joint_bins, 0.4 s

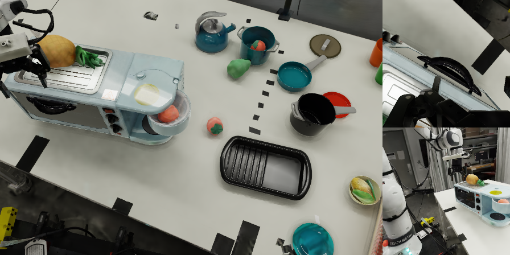R joints 6 -5 13 -125 -2 110 -11, 441 143 260, -18 -11 -98, -52 86 0, 81. Camera 96 -322 874, 47 10 -88, 20 -98 0

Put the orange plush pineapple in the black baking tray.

120 144 119 161 128 132 2 211
